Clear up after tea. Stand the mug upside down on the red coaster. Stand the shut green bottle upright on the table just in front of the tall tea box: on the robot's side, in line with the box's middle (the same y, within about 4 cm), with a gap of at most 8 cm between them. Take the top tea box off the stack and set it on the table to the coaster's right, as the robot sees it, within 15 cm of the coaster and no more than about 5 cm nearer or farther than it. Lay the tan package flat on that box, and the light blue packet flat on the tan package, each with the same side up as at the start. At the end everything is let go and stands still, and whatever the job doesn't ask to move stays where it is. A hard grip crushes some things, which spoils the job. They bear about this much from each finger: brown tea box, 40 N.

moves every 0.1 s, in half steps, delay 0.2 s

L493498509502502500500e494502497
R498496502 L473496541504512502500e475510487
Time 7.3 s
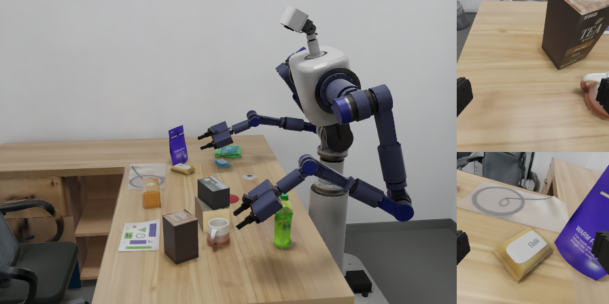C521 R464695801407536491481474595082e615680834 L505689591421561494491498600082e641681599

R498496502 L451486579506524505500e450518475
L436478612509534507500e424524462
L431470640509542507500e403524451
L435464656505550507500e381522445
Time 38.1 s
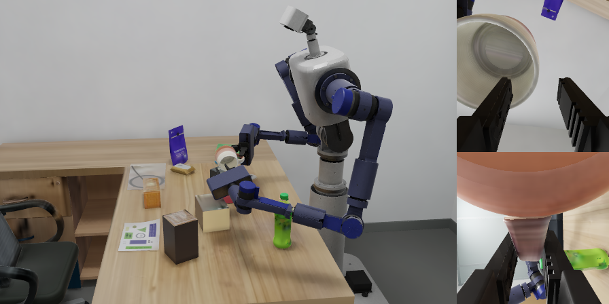C521 R512670684478514404502599514015e609682778 L493672666473490596408532478036e595685574

L501490492498500500523
L500500500500500500506
hold
hold
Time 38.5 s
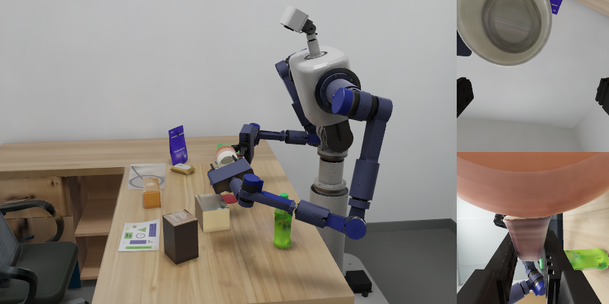C521 R512670684478514404502599514015e609682778 L494664662473490596408531477082e596683569

R509504495504496502490e491504505
R532512481515484510490e471516525
R561530470530470517490e441528548
R581558476543460527490e414534571
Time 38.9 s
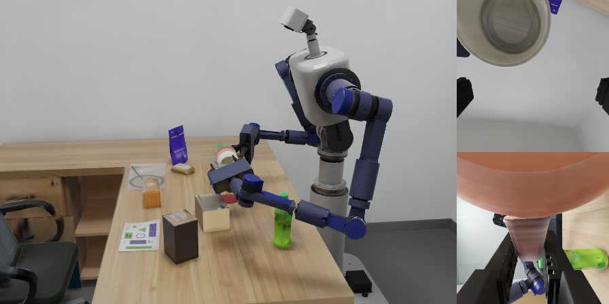C521 R514670683480516403500599517015e607683780 L494664662473490596408531477082e596683569

R582592503559456534490e390532591
R564624543570460538490e370524605
R527642587578468544490e359508614
R485644627579478549490e357490616
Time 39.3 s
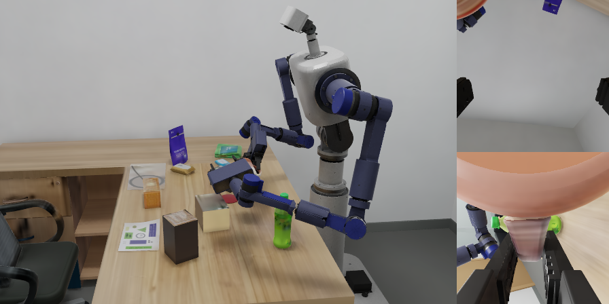C521 R530685681501549413472584546015e588689795 L494664662473490596408531477082e596683569

R443628657577488550490e363472612
R416596668569498548490e377460602
R407562655558504542490e396456586
R419534624543504535490e425460564
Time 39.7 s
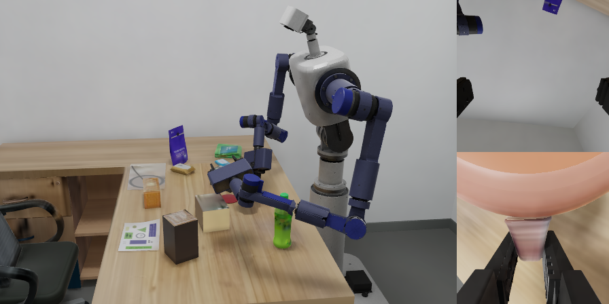C521 R526713708488587452443533575015e561687818 L494664662473490596408531477082e596683569

R448514577524502521490e458474540
R479504532509502509490e484488516
R493500505
hold
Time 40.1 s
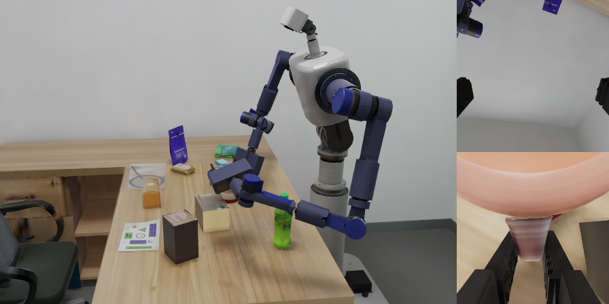C521 R512720730468592477441500581015e547680830 L494664662473490596408531477082e596683569

hold
hold
R500502500
R500506502
R500508500
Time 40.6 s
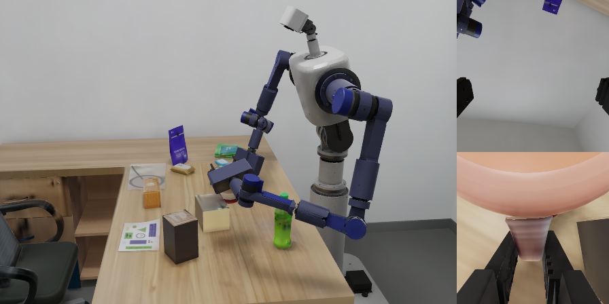C521 R512720731468592477441499581015e546680830 L494664662473490596408531477082e596683569

R498508500
R498506500
R500506500
R500508500
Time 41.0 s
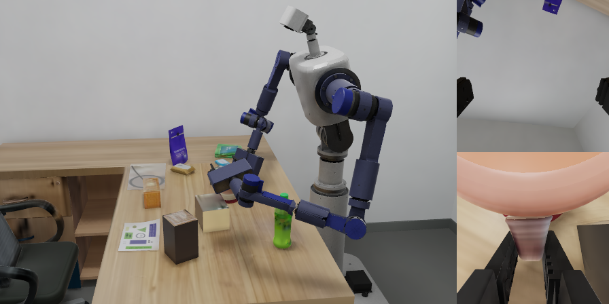C521 R511721730467592477441499581015e546680830 L494664662473490596408531477082e596683569

R500508500
R500506500
R500506502
R500508502498502498490
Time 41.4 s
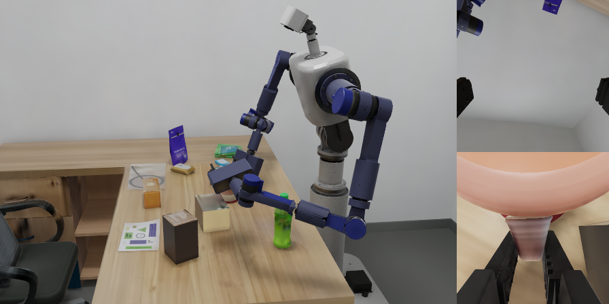C521 R511722730467592477441500581015e547680830 L494664662473490596408531477082e596683569

R500508500
R500500500
R500500500
hold
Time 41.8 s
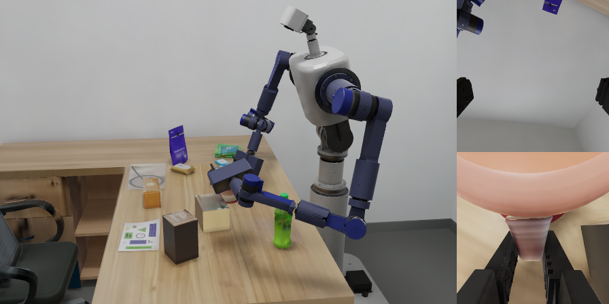C521 R511723730467591476442501581015e547680831 L494664662473490596408531477082e596683569

hold
R500500500500500500528
R500500500500500500528
R500502500500500500520
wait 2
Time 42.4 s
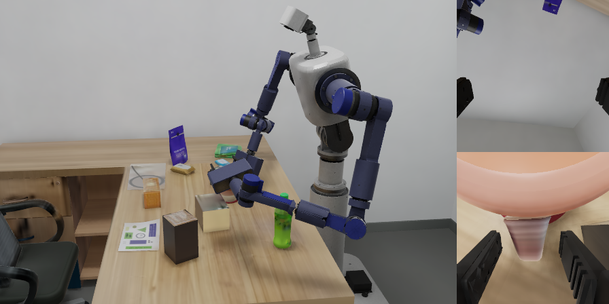C521 R511723730468591476442501581040e547680831 L494664662473490596408531477082e596683569

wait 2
R504492502
R506482505
R511466509
R517454512
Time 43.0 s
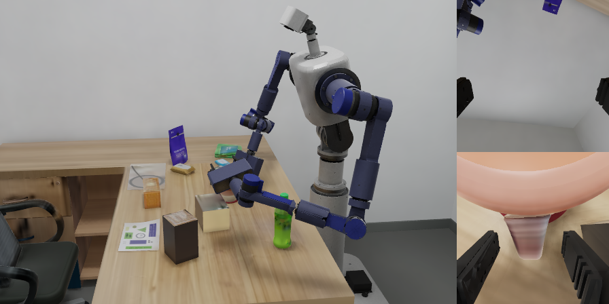C521 R512722730468592476442501581042e547680831 L494664662473490596408531477082e596683569

R497440526
R476432540
R451438549500500500540
R438444554500500500540
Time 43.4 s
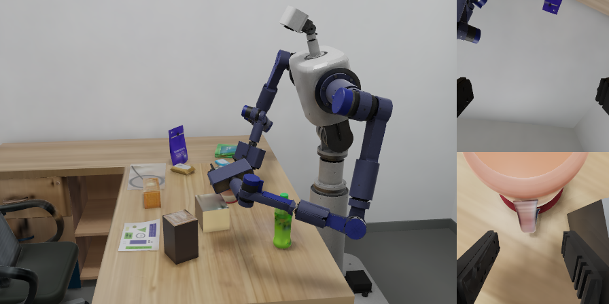C521 R513712735468592476442501581042e544678833 L494664662473490596408531477082e596683569

R460468534500502502527
R487492511500502502511
hold
hold
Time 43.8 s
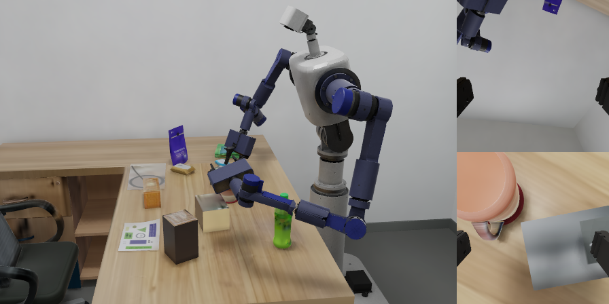C521 R503702743467591476442501582081e537672839 L494664662473490596408531477082e596683569

hold
R477502506500508500500e501502494
R415510523500534504500e505510486
R345520558497566508500e512518477
R306530604497588510500e519522474
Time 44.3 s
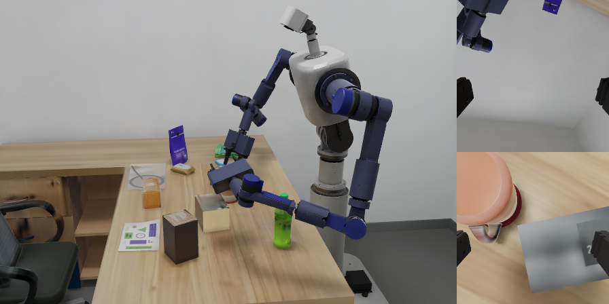C521 R499703744465591478447501585081e538673838 L494664662473490596408531477082e596683569

R303540654499600510500e521524470
R333548688499602508500e523524470
R381552695501592506500e521522474
R430548670504572502500e518516478
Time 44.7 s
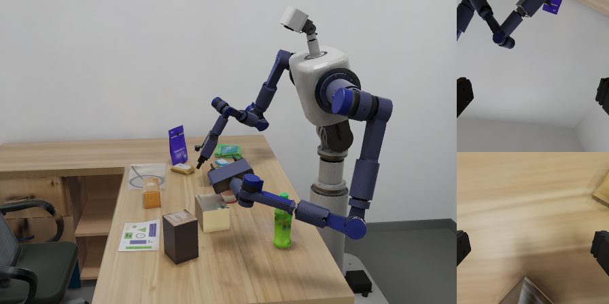C521 R460710770453588505511500599081e541677833 L494664662473490596408531477082e596683569

R469534607502544500500e512510485
R490514541500518500500e505504494
R497502508
hold
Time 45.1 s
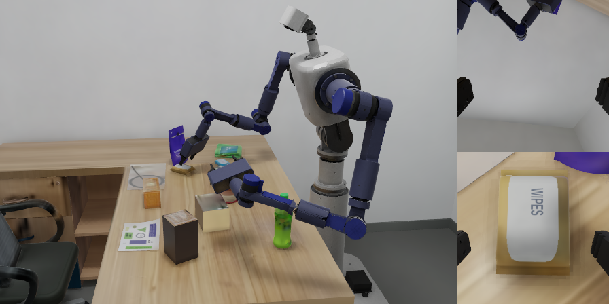C521 R446718799458587527553499585081e544680829 L494664662473490596408531477082e596683569

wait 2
R496510502
R492518503
R491522505500498500500
R489522505
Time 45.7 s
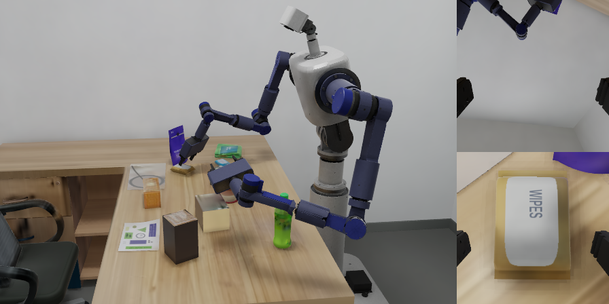C521 R446719799458587527554500584081e544681829 L494664662473490596408531477082e596683569

R489522507
R489522507
R491522507
R491520507
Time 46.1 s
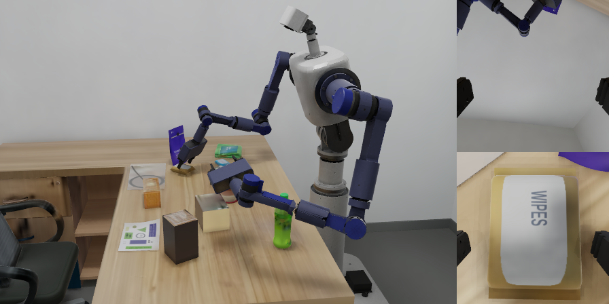C521 R443724800458587526553500585081e545681829 L494664662473490596408531477082e596683569

R489522505
R489522505
R493514505
R496506504
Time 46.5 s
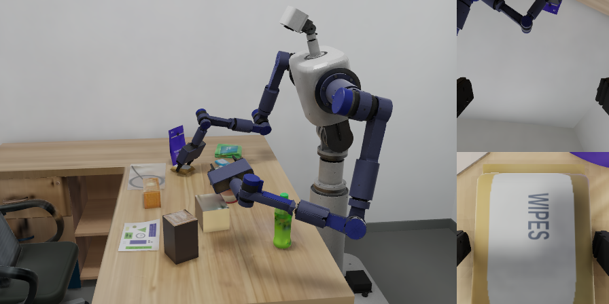C521 R441729802458587526553500585081e545681829 L494664662473490596408531477082e596683569

R498502500502500500495
R500502500502500500495
R500500500500500500491
R500500500500500500491
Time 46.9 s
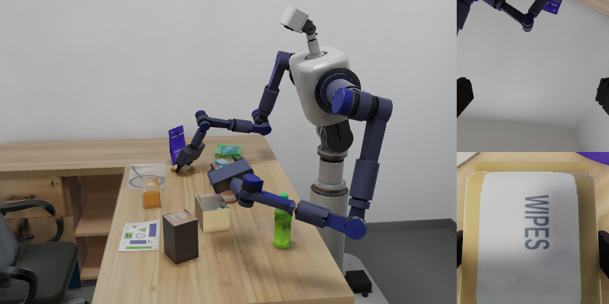C521 R441730802458587527553499585079e545681829 L494664662473490596408531477082e596683569

R500500500500500500491
R500500500500500500491
R500500500500500500491
R500500500500500500491
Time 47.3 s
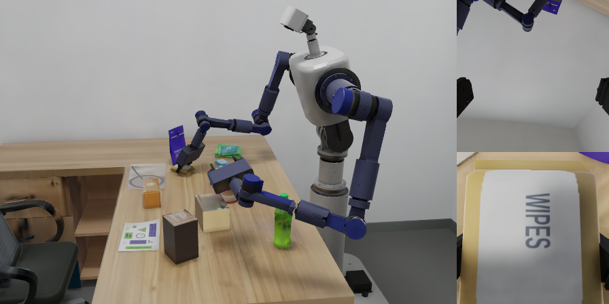C521 R441730802458587527553499585069e545681828 L494664662473490596408531477082e596683569

R500500500500500500495
R500500500500500500495
R500492500500500500495
R500482500500500500506
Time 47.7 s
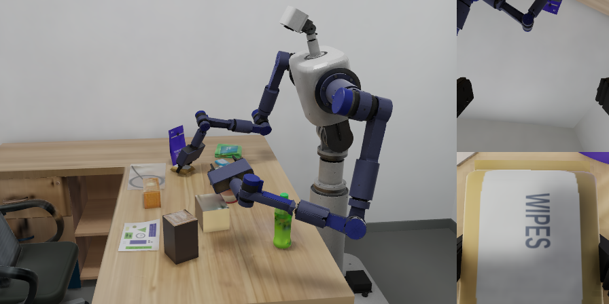C521 R441730802458587527553499585068e545681828 L494664662473490596408531477082e596683569

R500466500
R500452500
R520442484500510500500
R537438470500520500500
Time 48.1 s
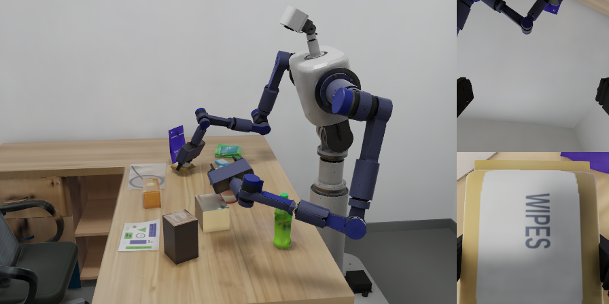C521 R441726802458587527553499585068e544680828 L494664662473490596408531477082e596683569

R549440457500516502500
R555444452500508500500
R558446450
R558446450
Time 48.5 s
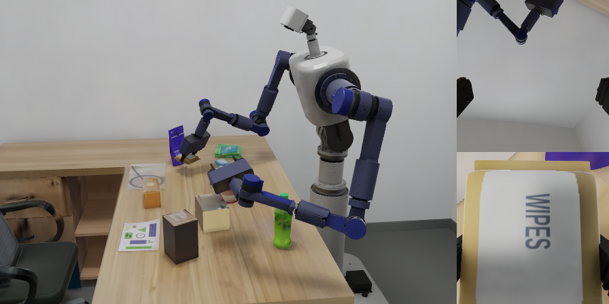C521 R449713796461587531562499579068e542681823 L494664662473490596408531477082e596683569

R560450448
R560450448
R533472469
R507492491
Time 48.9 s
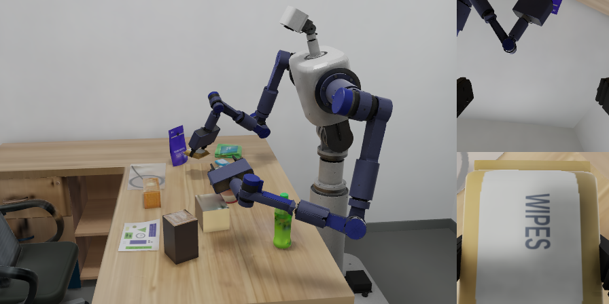C521 R462702785462587532562499578068e542682818 L494664662473490596408531477082e596683569

hold
hold
R520512486e515506492
R564534446502500498500e544520466
R613550403e573530439
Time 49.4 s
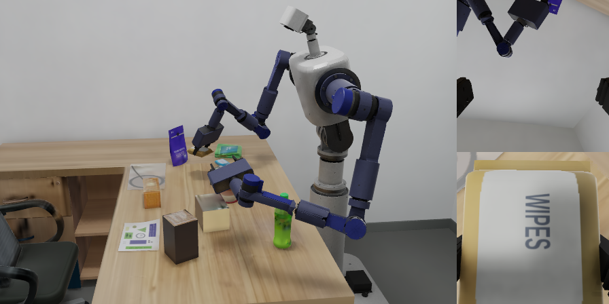C521 R465699782461587532562499578068e543682814 L494664662473490596408531477082e596683569

R637544384e590530427
R628524395498500500500e586522433
R588510429496500502500e557512454
R535502470e526504483
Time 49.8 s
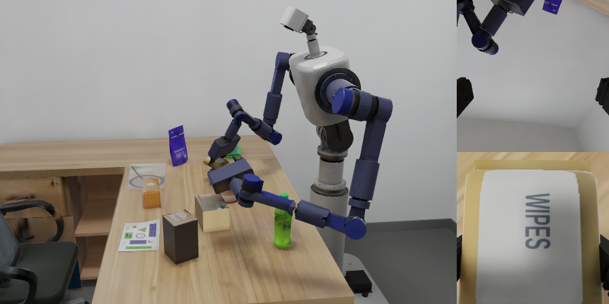C521 R487707763462586533562498578068e555687804 L494664662473490596408531477082e596683569

R507500495
hold
hold
hold
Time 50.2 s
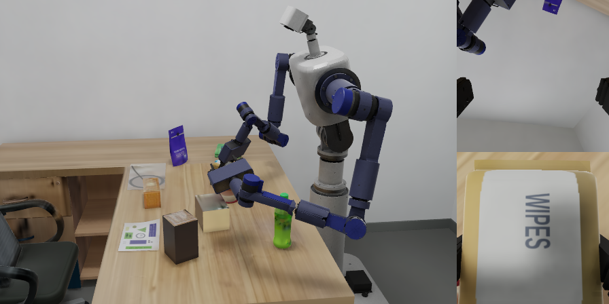C521 R495708757461587531562500578068e562688799 L494664662473490596408531477082e596683569

R500506500
R500512500
R500512502
R500508502e519504490
R500504500e522504486
R502504498
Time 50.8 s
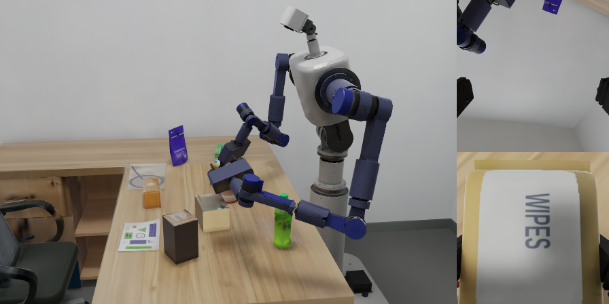C521 R495710757461587531562500578068e563689799 L494664662473490596408531477082e596683569

R502502500500500500514
R500500500500500500514
R500500500500500500507
hold
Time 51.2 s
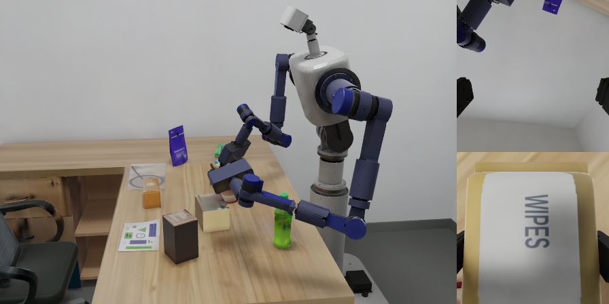C521 R495710757461587531562500578078e565689798 L494664662473490596408531477082e596683569

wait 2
R502492498
R507486495
R513470489e509498469
R518458486e511498457
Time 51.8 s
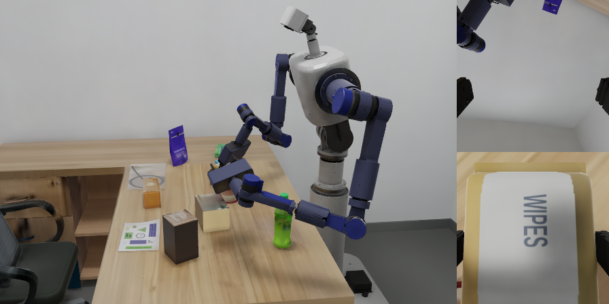C521 R496710757461587531563500578081e566689797 L494664662473490596408531477082e596683569

R497448510
R472440537
R472460533
R484484516e517500476
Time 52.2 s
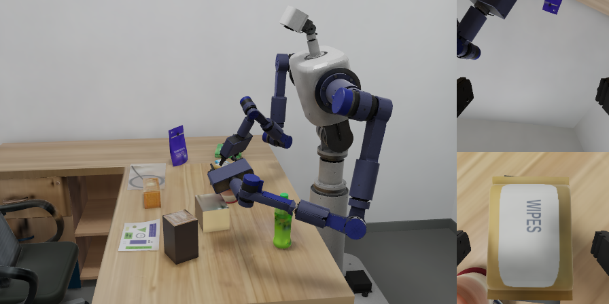C521 R496700757461587531562499578081e566688792 L494664662473490596408531477082e596683569

R491492511e532502467
R495494510
R495494510
R493494507e516498480
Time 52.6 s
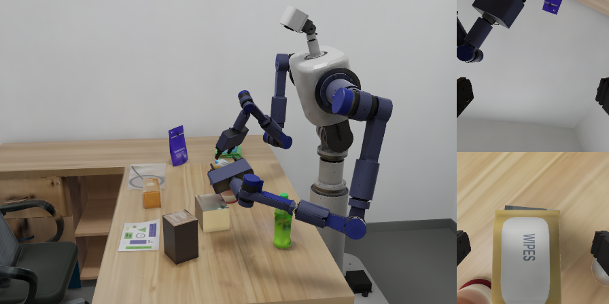C521 R493696761461587531562500578081e565688789 L494664662473490596408531477082e596683569

R493494507e523498470
R497496506
R495496506
R495496506
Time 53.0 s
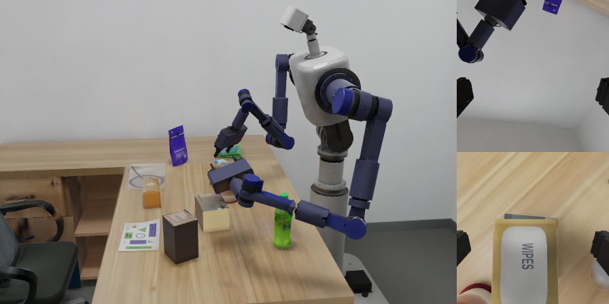C521 R491694763461587531562500578081e567688786 L494664662473490596408531477082e596683569

R495496506e521498474
R495498506e528496467
R500498504
R498496504
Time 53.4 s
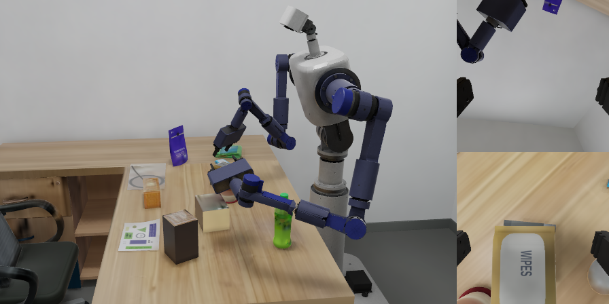C521 R490694764461587531562500578081e569688784 L494664662473490596408531477082e596683569

R496498504
R496498504e514496477
R497496506e519494474
R500498504
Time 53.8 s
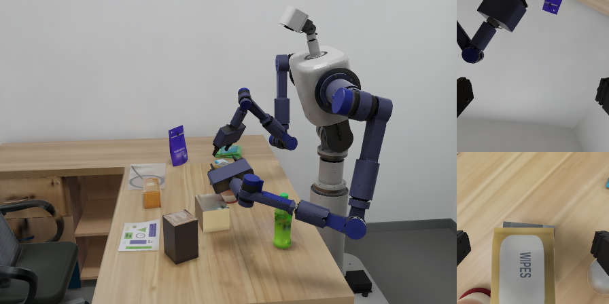C521 R489693765461587531562500578081e571687782 L494664662473490596408531477082e596683569

R496496504
R496498504
Re509496487
Re509496487
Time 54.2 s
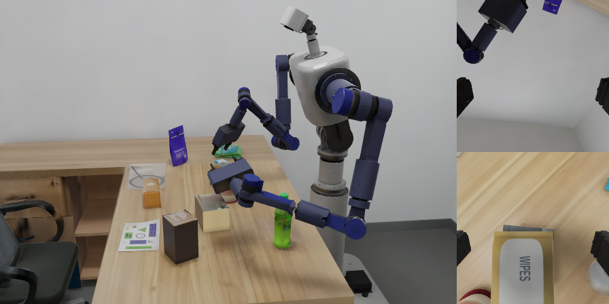C521 R489693766461587531562500578081e572687779 L494664662473490596408531477082e596683569

hold
hold
hold
R501508510500502498500e504502504
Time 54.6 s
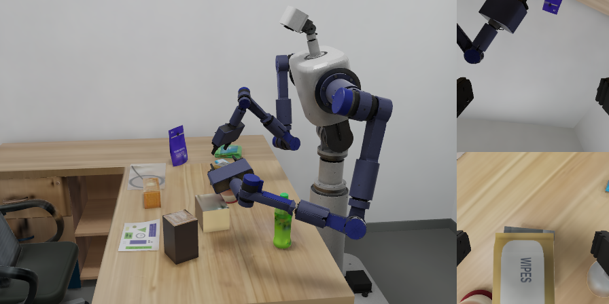C521 R488692766461587531562500578081e573687778 L494664662473490596408531477082e596683569

R502534540500508496500e514508522
R504564577499516494500e528514543
R508584611499524494500e540518561
R514588638500528496500e547518573
R518580655502530498500e550514580
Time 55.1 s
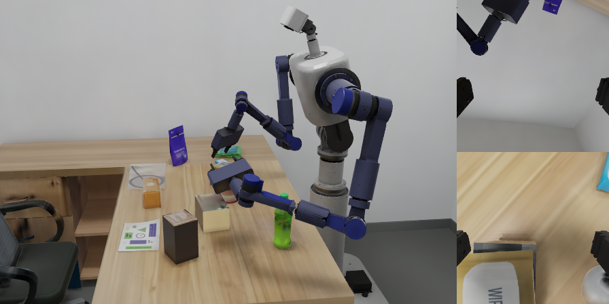C521 R489702777467588533569499572081e577688784 L494664662473490596408531477082e596683569

R522564655502528502500e548510579
R521546641504524504500e544504575
R518528615504520504500e534500560
R511514572502512504500e520500536
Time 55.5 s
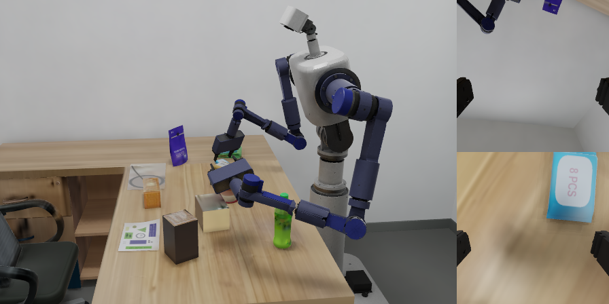C521 R492717808474588540582499557081e586691799 L494664662473490596408531477082e596683569

R505504529e511500513
R502502504
hold
hold
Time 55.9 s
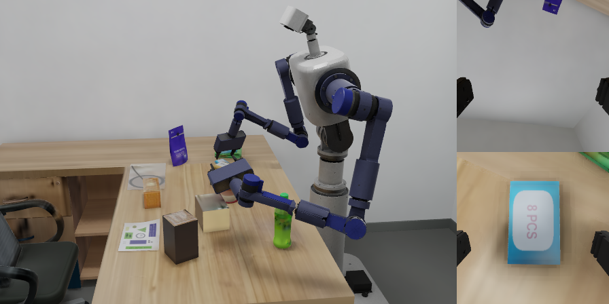C521 R494719821475587543586500550081e591691806 L494664662473490596408531477082e596683569

hold
R497508506502500500495
R497516510502500500495
R497518512500500500494
R495518512
R495518512
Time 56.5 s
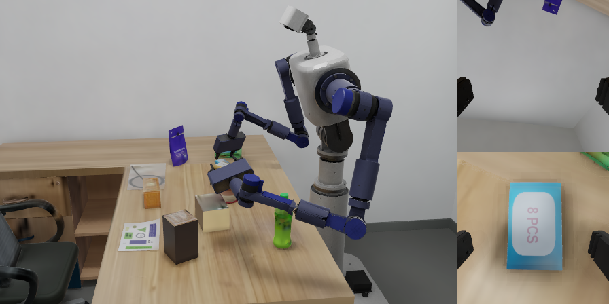C521 R494721822475587543586500550077e591691806 L494664662473490596408531477082e596683569

R497520512
R497520510
R495520510
R495518510
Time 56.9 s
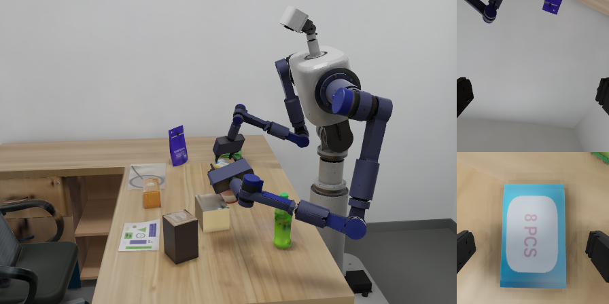C521 R493725824475587543586500550074e592691808 L494664662473490596408531477082e596683569

R495518510
R497514508
R498508504
R500504502500500498495
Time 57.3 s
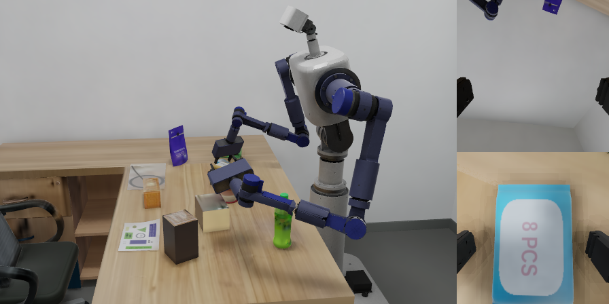C521 R491729826475587543586500550074e592691809 L494664662473490596408531477082e596683569

R500502500500500498495
R500500500500500500491
R500500500500500500491
R500500500500500500491
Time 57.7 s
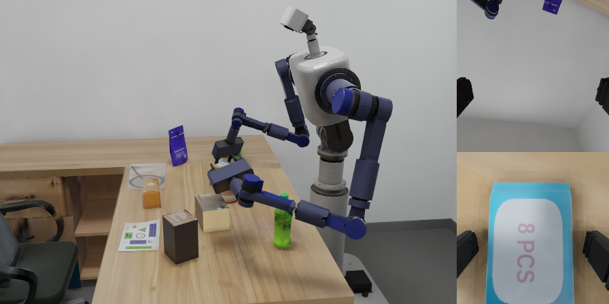C521 R492730826475587543586500550069e592691809 L494664662473490596408531477082e596683569

R500500500500500500491
R500500500500500500491
R500500500500500500491
R500500500500500500491
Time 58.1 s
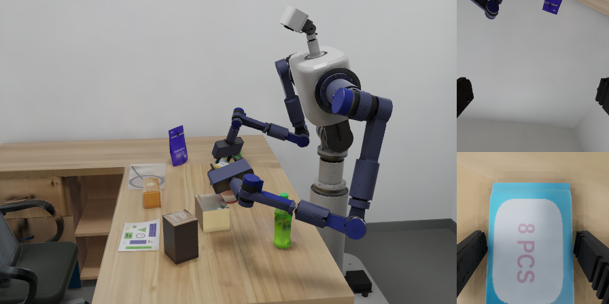C521 R492730826475587543586500550057e592691809 L494664662473490596408531477082e596683569

R500500500500500500491
R500500500500500500491
R500500500500500500491
R500500500500500500495
